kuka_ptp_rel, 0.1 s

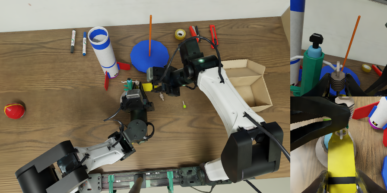R joints 11 95 75 -53 -43 -75, 328 -73 185, 7 71 -70, 100 -1 9, 29. L joints -61 98 36 65 -58 -12, 320 -14 216, 100 -3 2, -4 -98 22, 14. Camera 54 -25 835, 34 -2 -94, -7 -100 0

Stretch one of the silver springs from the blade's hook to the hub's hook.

R: GRIP(17.9)
L: PTP_REL {A1 -0.06, A2 0.20, A3 0.05, A4 0.27, A5 -0.09, A6 0.20}
L: GRIP(26.5)
